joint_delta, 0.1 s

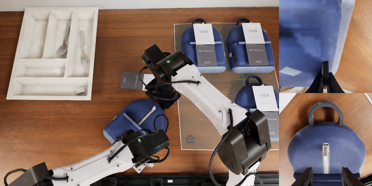R joints 38 117 101 -75 -10 79, 291 16 124, -13 13 -98, -67 -74 -1, 35. L joints -59 78 45 -64 -25 71, 151 137 88, 28 32 -91, -75 66 0, 6. Camera 59 55 896, 32 3 -95, 5 -100 -2

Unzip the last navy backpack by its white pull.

R510507511490493503499 L500500500500500500494
